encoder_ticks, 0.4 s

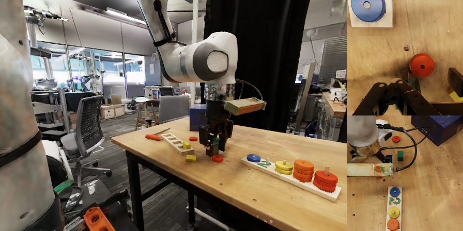R joints -2 4 0 -143 3 147 -92, 471 -19 33, 0 1 -100, -100 6 0, 54. Camera 64 -299 254, 62 75 -21, 77 -64 -2
2023,2097,2044,420,2079,3721,1006,54

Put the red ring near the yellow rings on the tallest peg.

2028,2106,2037,430,2070,3718,1015,54
